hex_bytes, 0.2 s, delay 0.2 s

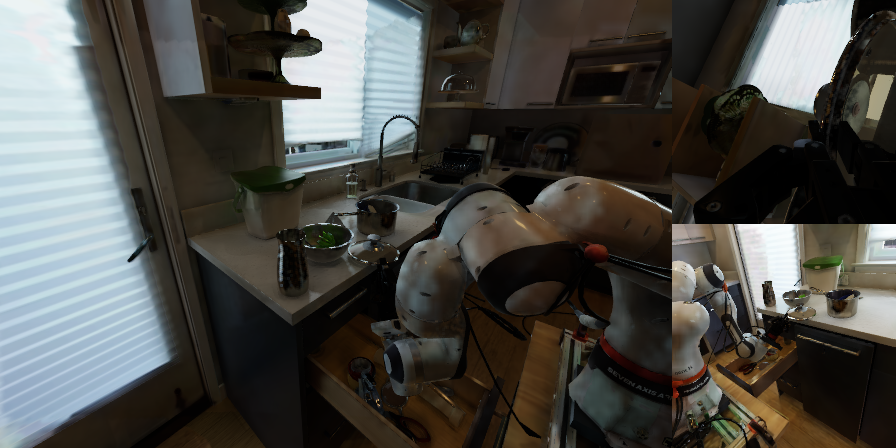R 144 427 727, -14 -68 72, -17 74 66, 18. Camera 443, 0 38 93, 100 -1 0

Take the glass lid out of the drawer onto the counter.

7FF8047FC800800800A4B
